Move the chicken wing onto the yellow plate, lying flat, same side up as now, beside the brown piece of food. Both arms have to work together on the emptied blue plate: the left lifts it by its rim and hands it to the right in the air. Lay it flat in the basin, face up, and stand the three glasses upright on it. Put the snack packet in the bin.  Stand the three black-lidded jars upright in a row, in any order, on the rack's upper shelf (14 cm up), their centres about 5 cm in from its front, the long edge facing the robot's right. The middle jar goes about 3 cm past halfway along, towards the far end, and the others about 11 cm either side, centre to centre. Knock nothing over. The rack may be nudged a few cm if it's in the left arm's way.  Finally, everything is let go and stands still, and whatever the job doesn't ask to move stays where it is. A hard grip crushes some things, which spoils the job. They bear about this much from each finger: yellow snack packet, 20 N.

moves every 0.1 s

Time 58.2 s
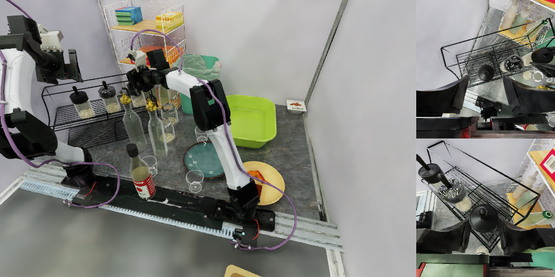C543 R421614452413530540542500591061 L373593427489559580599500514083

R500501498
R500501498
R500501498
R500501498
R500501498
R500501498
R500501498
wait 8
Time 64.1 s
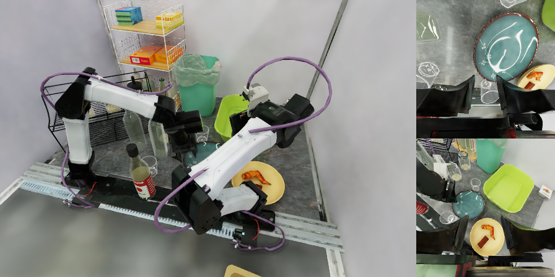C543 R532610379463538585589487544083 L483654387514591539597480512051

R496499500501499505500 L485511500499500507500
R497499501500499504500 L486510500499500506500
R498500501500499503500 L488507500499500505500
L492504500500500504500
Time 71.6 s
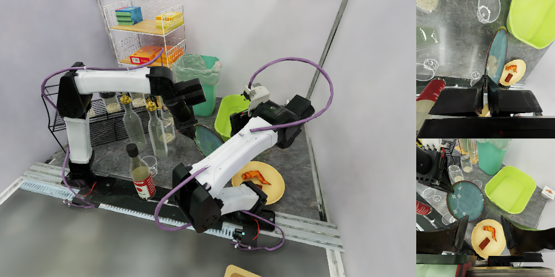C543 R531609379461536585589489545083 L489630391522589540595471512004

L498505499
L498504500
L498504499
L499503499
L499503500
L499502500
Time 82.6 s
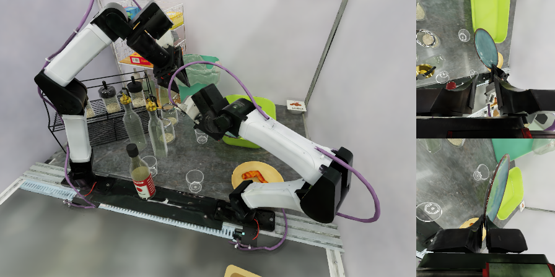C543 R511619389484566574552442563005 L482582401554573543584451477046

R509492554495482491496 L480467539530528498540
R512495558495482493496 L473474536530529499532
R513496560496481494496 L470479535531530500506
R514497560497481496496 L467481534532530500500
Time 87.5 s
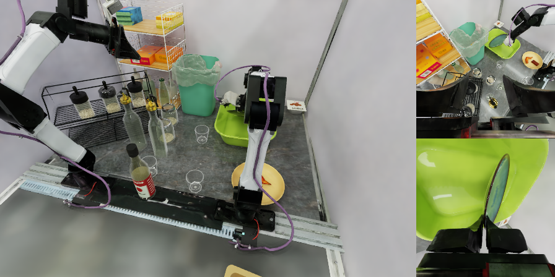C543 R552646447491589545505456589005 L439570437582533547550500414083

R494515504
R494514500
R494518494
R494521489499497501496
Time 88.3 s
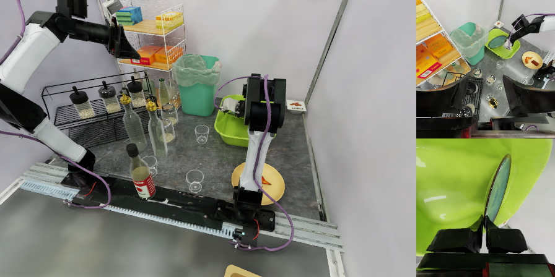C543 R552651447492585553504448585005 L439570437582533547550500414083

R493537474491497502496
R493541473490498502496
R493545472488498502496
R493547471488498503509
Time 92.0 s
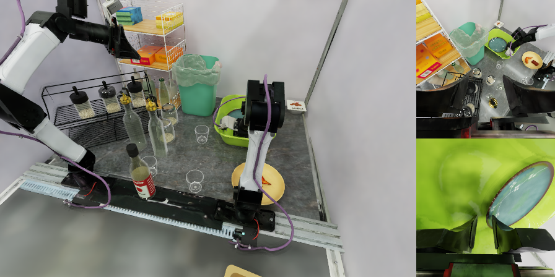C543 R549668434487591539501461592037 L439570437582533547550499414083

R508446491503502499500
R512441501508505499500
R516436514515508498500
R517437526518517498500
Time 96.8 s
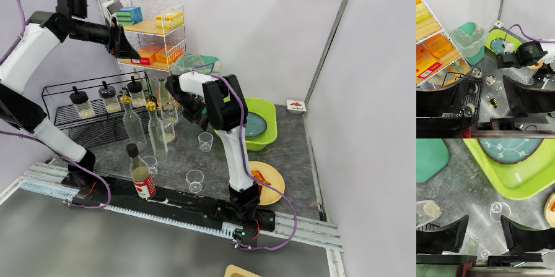C543 R494645428542582539569499428083 L439570437582533547550499414083

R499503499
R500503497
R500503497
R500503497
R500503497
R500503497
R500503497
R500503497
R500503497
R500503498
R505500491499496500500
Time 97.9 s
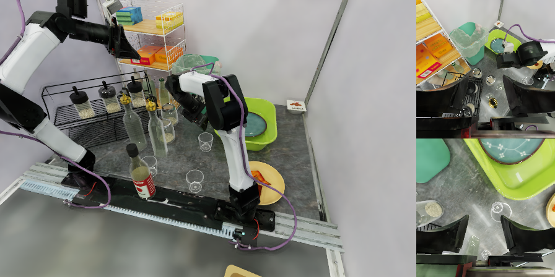C543 R494645428541582540569500428083 L439570437582533547550499414083

R511497485500492501500
R516496478500490501500
R516491481503489503500
R510498490504492504500
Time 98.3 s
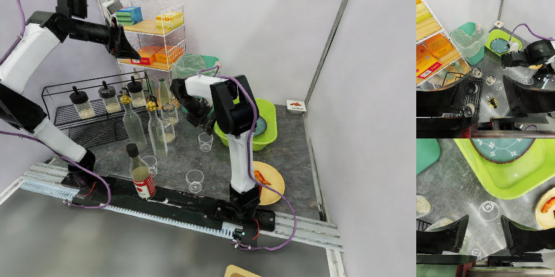C543 R500645420539582542574499432083 L439570437582533547550499414083

R506510496504493504500
R500528502502495503500
R497539504501497502500
R496541505501497501500
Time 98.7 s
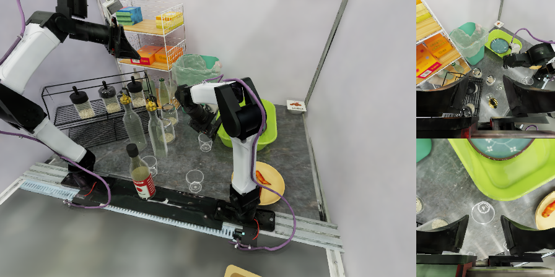C543 R502651417537582543575501434083 L439570437582533547550499414083

R496542505500498501500
R498539502498498499500
R500535500497498498500
R499523500498498499500
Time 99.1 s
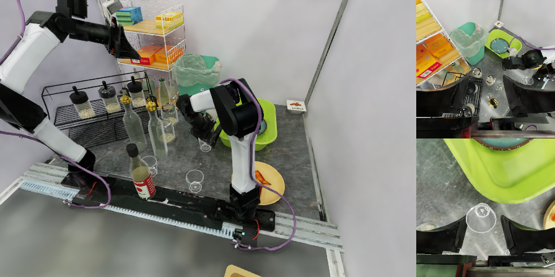C543 R503661417538582542575499434083 L439570437582533547550499414083

R499515501
R498510502
R498509502
R499509501498498499500
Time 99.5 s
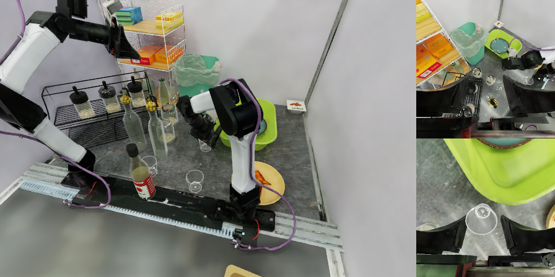C543 R502662417537582543575500434083 L439570437582533547550499414083

R499509500498498499500
R500508500498498499460
R500506500498498499460
R500503500499499500468
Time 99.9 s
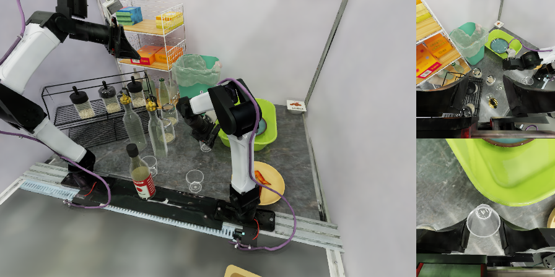C543 R502663417537582542576499435063 L439570437582533547550499414083

R500502499499499500478
R500502499499500500478
R500502499499500500478
R501486497
R502471495498501499490
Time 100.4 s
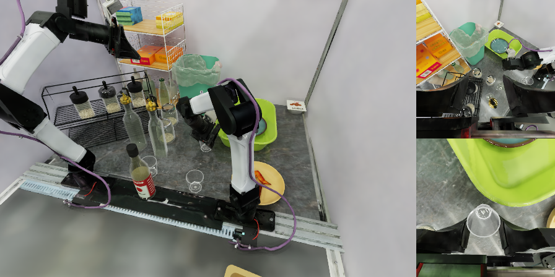C543 R502663417537583542577498436063 L439570437582533547550499414083

R503456493498501498490
R503442495499501499490
R502432499
R502427499503501501490
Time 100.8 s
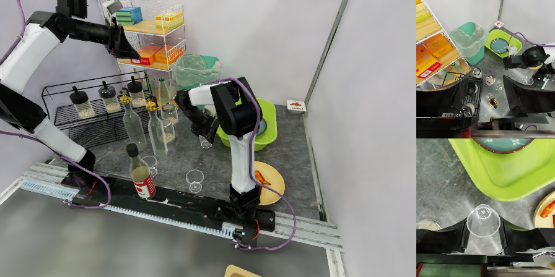C543 R502653416539584538577493437063 L439570437582533547550499414083

R502428499505501501490
R503433499505501501490
R502447500505501501490
R500456503506501502490
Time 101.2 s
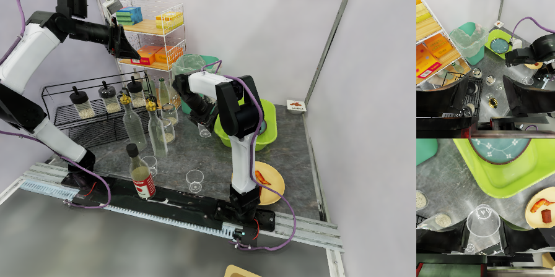C543 R502640418538584539577495437063 L439570437582533547550499414083

R500467502506501501490
R501474501505501501490
R501477500505501501490
R501478501505501501490
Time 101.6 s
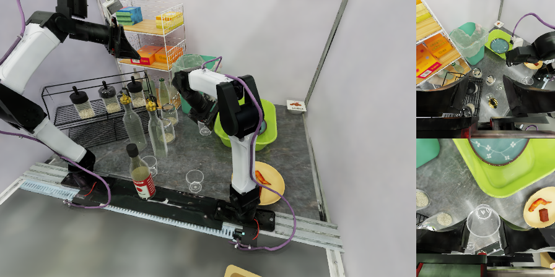C543 R502638417538584539577495437063 L439570437582533547550499414083

R500478502506501502490
R500478503506501502490
R500480503506501502490
R500483502505501501490
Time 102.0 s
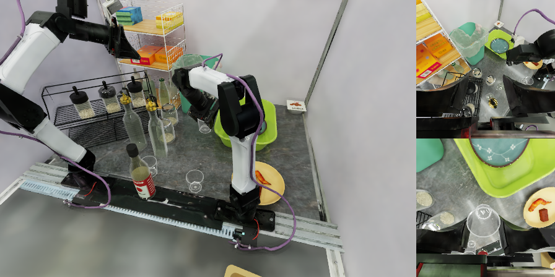C543 R501634418537583541577497436063 L439570437582533547550499414083

R501489500504501500490
R501495500
hold
R502502501
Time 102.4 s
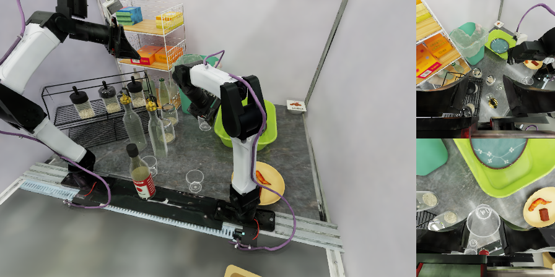C543 R502632418537583543576500435063 L439570437582533547550499414083

R501503501
R501503501
R500503500
R500503500
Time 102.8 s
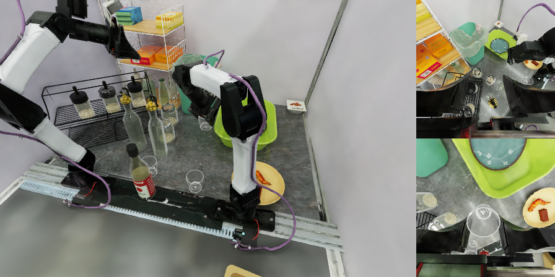C543 R502632418537582543576499435063 L439570437582533547550499414083

R499503500
R499503500
R499503500
R500503500
R500503500
R500503500
R500503500
R500503500
R500503500
R500502500
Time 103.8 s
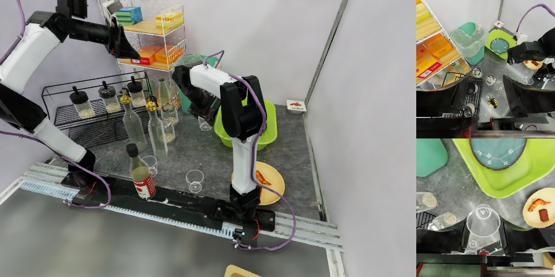C543 R502632418538582543576499435063 L439570437582533547550499414083

hold
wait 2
R503499512500494501490
R506496524500487502490
R515492539500481502490
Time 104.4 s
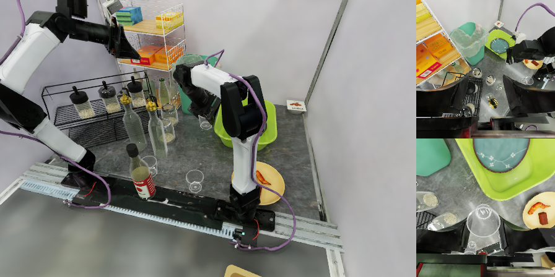C543 R503632421536582545579499439063 L439570437582533547550499414083

R523488549501478502490
R530488558501475502490
R531487565503472503490
R533490569504471503490
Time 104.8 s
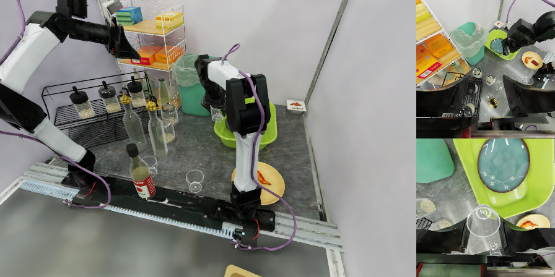C543 R517632435529583548588497452063 L439570437582533547550499414083

R534494570505470503490
R535501568506470503490
R535505566506470503490
R535506561507472503490
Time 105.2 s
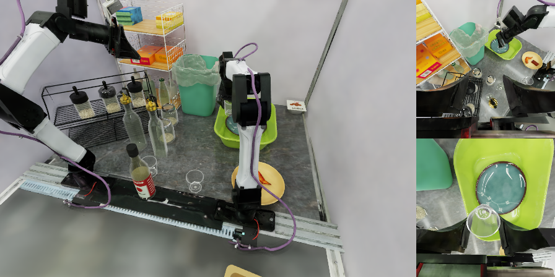C543 R532638451519584550596496471063 L439570437582533547550499414083

R534503558507474503490
R530499552509477503490
R526495549510479503490
R518495540510481503490
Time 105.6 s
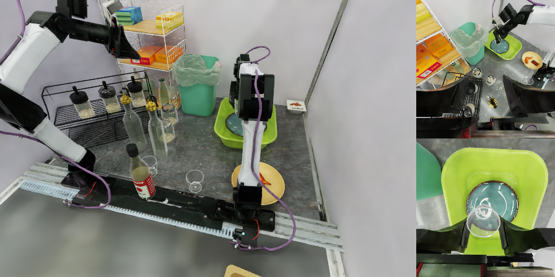C543 R544644463511585552599496485063 L439570437582533547550499414083

R512495534510483504490
R503502520507488504490
R496506509505493504490
R494501507505496504490
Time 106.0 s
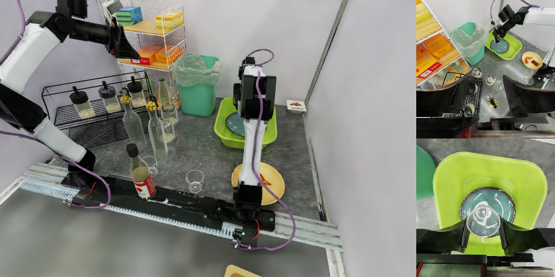C543 R548649465508585552600496492063 L439570437582533547550499414083

R493499506505496504490
R494489510506496504490
R494485512508496504490
R494485512507496504490
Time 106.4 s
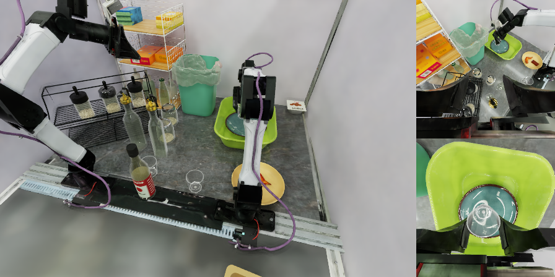C543 R548651464507586550600496492063 L439570437582533547550499414083

R494485512507496504490
R495486510507497504490
R497487509506498503490
R499488507505499501490
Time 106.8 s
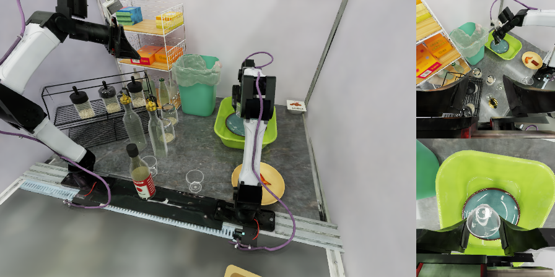C543 R546651466503584554600499495063 L439570437582533547550499414083

R501490503503500500490
R502490501
R502491500
R502491500
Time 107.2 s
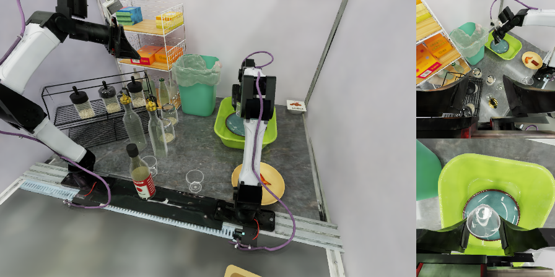C543 R546650467502583555600500496063 L439570437582533547550499414083

R502492500
R501495500
R501498500
hold
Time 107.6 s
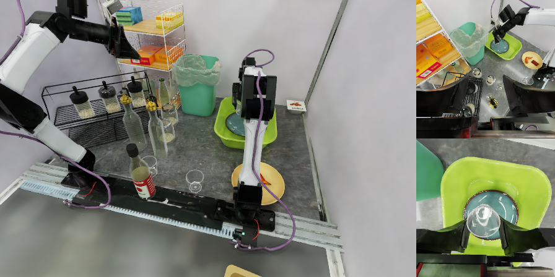C543 R546648467503583556600500496063 L439570437582533547550499414083

hold
R501502499
R500503499
R500503499
R500503499
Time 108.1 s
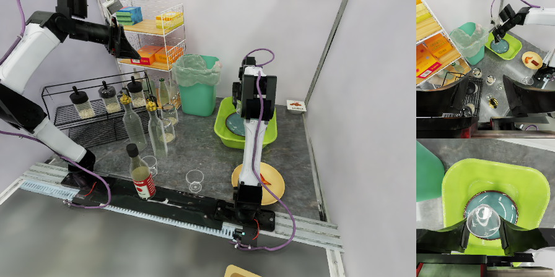C543 R546647468503582557600500496063 L439570437582533547550499414083

R500503499
R500504499
R500504499
R500504499
R500503499
R499510500502497500490
R499517501504493500490
R499526499503493500490
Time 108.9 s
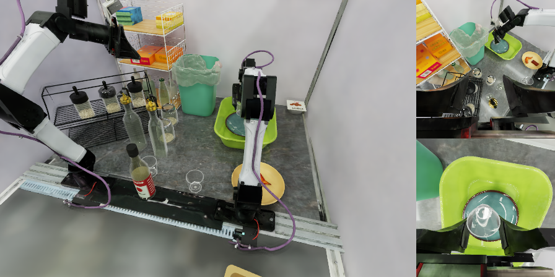C543 R546651467502583556600499497063 L439570437582533547550499414083

R500530497502494500490
R500524500503496501490
R498522501503497501490
R498516501502499501490
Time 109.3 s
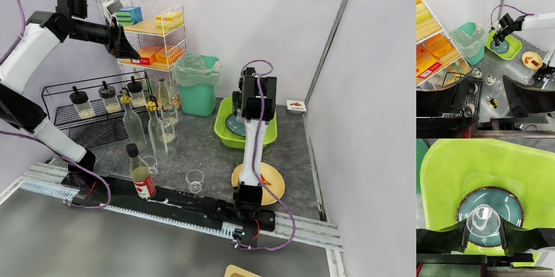C543 R547658465501583556600499499063 L439570437582533547550499414083

R498513500501500501490
R497509500
R497509499
R497510498
